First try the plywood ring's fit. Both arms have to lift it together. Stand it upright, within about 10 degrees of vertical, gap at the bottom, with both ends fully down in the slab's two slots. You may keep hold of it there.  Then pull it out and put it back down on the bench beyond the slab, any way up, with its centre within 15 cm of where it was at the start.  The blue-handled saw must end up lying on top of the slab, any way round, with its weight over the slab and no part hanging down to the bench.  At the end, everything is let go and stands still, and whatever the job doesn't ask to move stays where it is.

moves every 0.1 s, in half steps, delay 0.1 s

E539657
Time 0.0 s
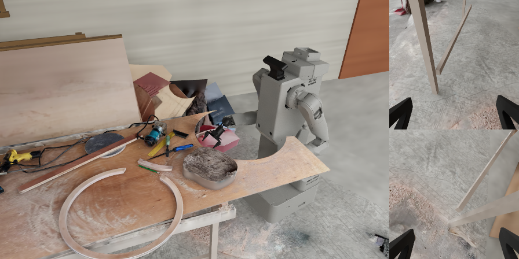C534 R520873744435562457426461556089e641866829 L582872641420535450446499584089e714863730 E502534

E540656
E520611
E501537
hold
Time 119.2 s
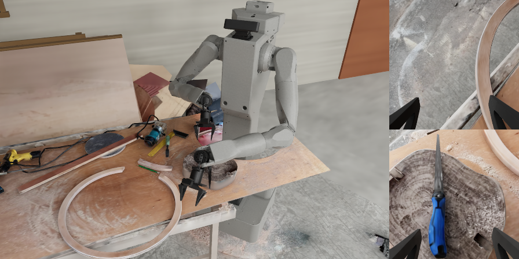C534 R511781635495578438401502510074e475769765 L489790524471576442411501545073e603753601 E508558

R494484500e501482502 L499504503e499486504
R494484500 L501502502
R493482498
R495484498
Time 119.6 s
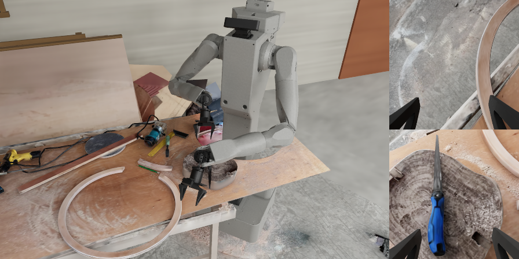C534 R510780635494579439401501510074e474767765 L489790523472576442411501545073e603752601 E508558

R496490499 L499504503
R497492499
R497494499
R500496500
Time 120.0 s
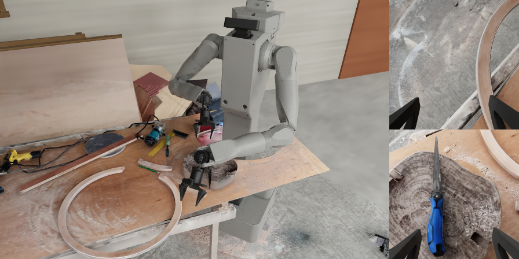C534 R510779635493578438401500511074e474767765 L489791524472576442411501545073e603752601 E508558

hold
hold
hold
hold
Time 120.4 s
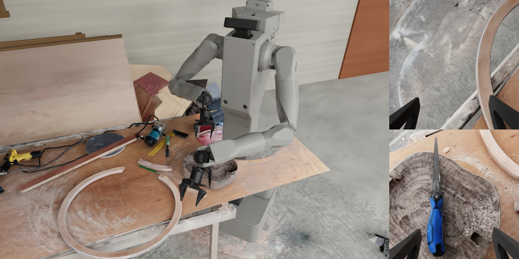C534 R510779635493578438401500511074e474767765 L489791524472576442411501545073e603752601 E508558

hold
hold
hold
hold
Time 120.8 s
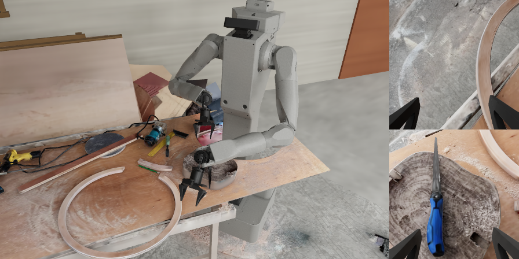C534 R510779635493578438401500511074e474767765 L489791524472576442411501545073e603752601 E508558

hold
hold
hold
hold
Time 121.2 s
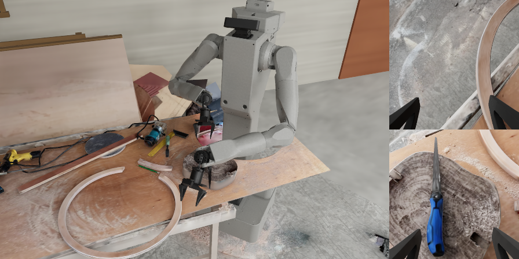C534 R510779635493578438401500511074e474767765 L489791524472576442411501545073e603752601 E508558

done
